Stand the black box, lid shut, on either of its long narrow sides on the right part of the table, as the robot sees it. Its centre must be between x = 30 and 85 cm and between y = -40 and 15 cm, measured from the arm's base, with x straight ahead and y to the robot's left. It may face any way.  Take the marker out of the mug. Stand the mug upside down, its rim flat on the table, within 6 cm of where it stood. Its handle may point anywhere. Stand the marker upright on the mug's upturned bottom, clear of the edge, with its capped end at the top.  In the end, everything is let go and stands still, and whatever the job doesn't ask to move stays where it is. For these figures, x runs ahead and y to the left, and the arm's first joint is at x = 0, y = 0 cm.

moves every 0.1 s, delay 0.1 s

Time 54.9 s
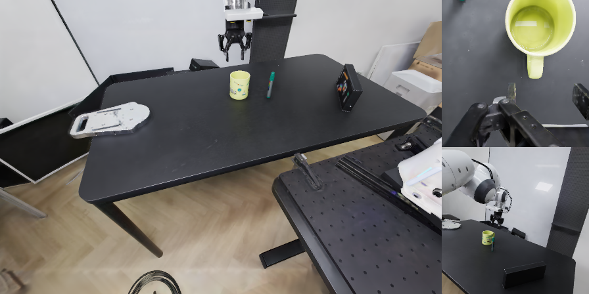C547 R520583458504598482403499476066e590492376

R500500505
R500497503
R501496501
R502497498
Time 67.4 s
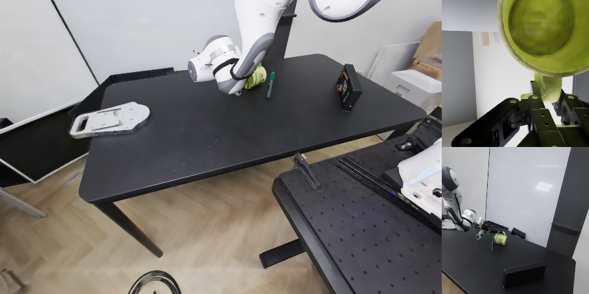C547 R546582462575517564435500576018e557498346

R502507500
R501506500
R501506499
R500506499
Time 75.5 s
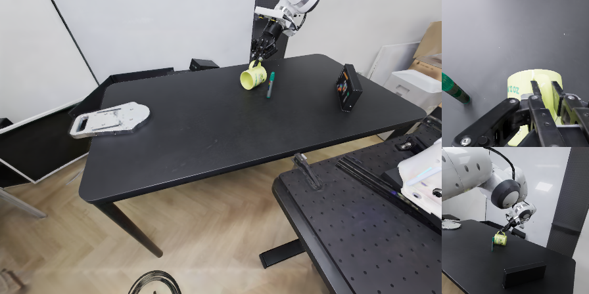C547 R540584457449575458436499577018e619486383

R482497483518500477490
R482498479520500475490
R484500478521500475490
R486501478521500476490
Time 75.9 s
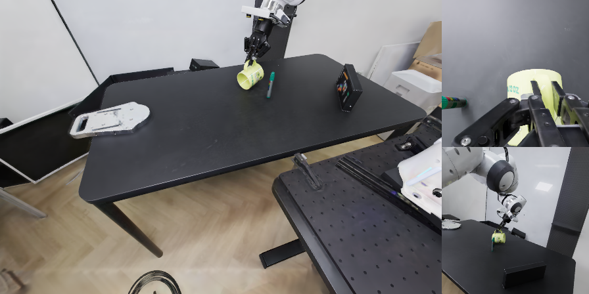C547 R532583453466590472436500577018e611474378

R488503479521500476490
R488505480520500477490
R488507481520500477490
R487508483520500478490
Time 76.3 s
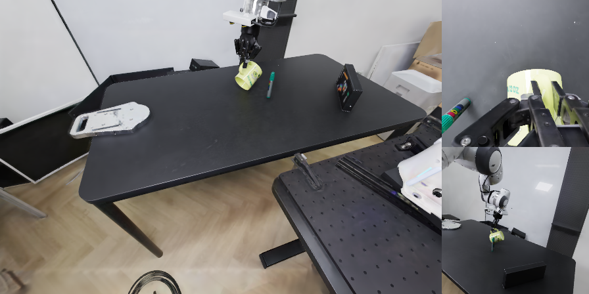C547 R527584447487598487436501577018e601466370

R486510484521500479490
R484511486521500479490
R483512487521499479490
R482513488520499480490
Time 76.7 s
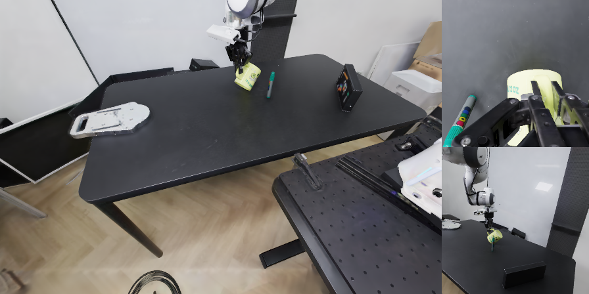C547 R523587441510599506437502577018e589463362

R482514490519499480490
R481515493519499480490
R481517498518498482490
R480518501517498483490
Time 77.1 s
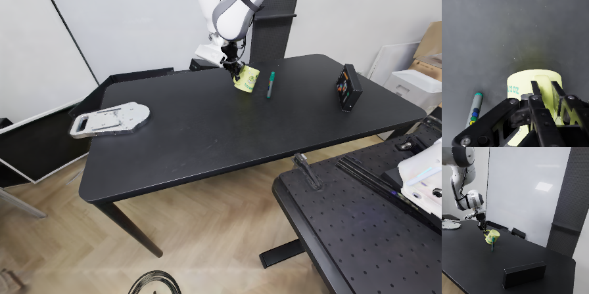C547 R520592435533591525437502578018e576467354

R481518504515498485490
R483518506513498487490
R483517507512498488490
R484516506511498489490
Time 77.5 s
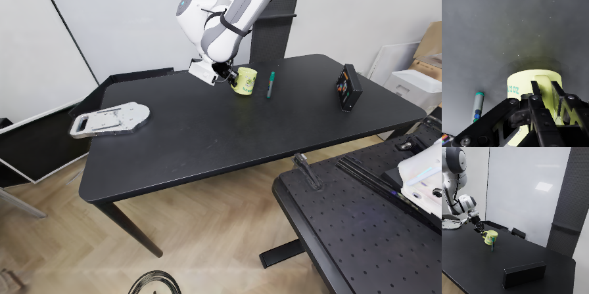C547 R518596433544583534437501578018e568474350

R484514506510498490490
R485514505509497491490
R486513505508497492490
R486513505508497493490
